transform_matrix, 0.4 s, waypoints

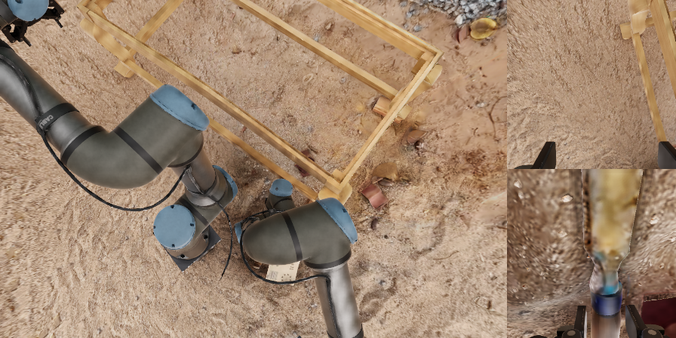R 207 109 36, -44 -27 -86, 53 -85 0, 37. L 57 852 701, 0 12 -99, 100 -4 0, 88. Camera 69 14 1554, 19 22 -96, 76 -65 0
right matrix: 0.723 0.533 -0.439 0.207 0.459 -0.846 -0.272 0.109 -0.516 -0.005 -0.856 0.036; gripper: 0.037
left matrix: 0.039 0.999 0.004 0.057 0.992 -0.039 0.116 0.852 0.117 0.000 -0.993 0.701; gripper: 0.088

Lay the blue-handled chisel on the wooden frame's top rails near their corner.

right matrix: 0.723 0.533 -0.440 0.203 0.458 -0.846 -0.272 0.106 -0.517 -0.004 -0.856 0.029; gripper: 0.033
left matrix: 0.037 0.999 0.004 0.057 0.992 -0.038 0.117 0.852 0.117 0.000 -0.993 0.702; gripper: 0.087
